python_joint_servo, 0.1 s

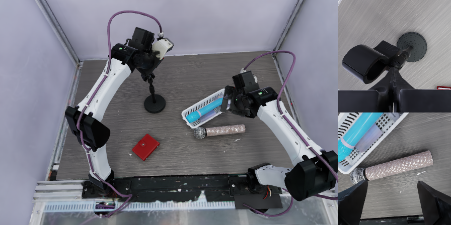R joints 17 69 62 -53 8 30, 263 -228 168, 52 1 -86, -21 -97 -14, 72. L joints -29 108 119 -62 -3 22, 413 104 262, 57 -26 -78, -68 -68 -27, 0. Camera -196 -2 953, 51 4 -86, -1 -100 -5
right.servo_j([0.298, 1.205, 1.090, -0.928, 0.147, 0.523])
right.gripper.move(0.072)
left.servo_j([-0.507, 1.887, 2.070, -1.076, -0.048, 0.389])
left.gripper.move(0.000)

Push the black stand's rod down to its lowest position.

right.servo_j([0.295, 1.199, 1.098, -0.932, 0.150, 0.530])
